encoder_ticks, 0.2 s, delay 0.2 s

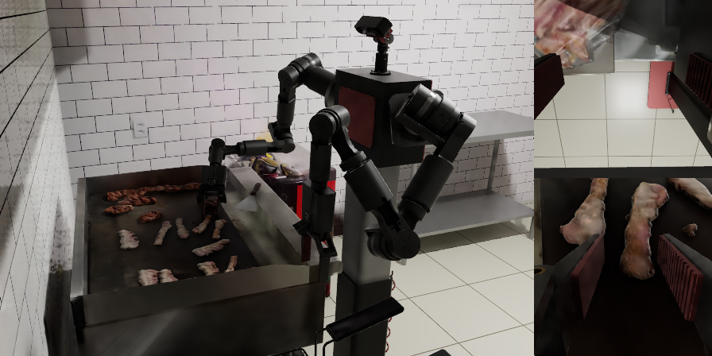R joints -104 80 117 -100 91 73 -78, 468 -211 17, 32 82 -47, 93 -37 -1, 42. L joints 51 71 -96 -114 -48 142 -50, 376 464 135, 2 -1 -100, 1 -100 1, 86. Camera 845 1408 756, -32 -88 -34, -94 35 0
868,2962,3385,911,3086,2880,1165,42,2627,2858,958,753,1501,3660,1479,86

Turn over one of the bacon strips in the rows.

867,2965,3384,914,3089,2876,1148,36,2632,2861,958,748,1503,3658,1478,86
